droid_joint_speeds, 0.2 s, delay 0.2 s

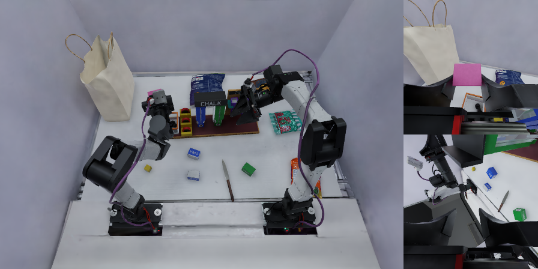R joints 10 106 95 -69 -62 13, 303 -90 249, -9 88 -46, 1 -46 -89, 59. L joints -28 92 34 73 -43 8, 416 224 233, 94 28 17, 28 -96 3, 57. Camera -171 40 954, 49 0 -87, -1 -100 0

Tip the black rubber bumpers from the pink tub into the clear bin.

[0.00, 0.00, 0.00, 0.00, 0.00, 0.00, 0.27, 0.50, -0.46, 0.43, -0.98, 0.49, -0.12, 0.46]
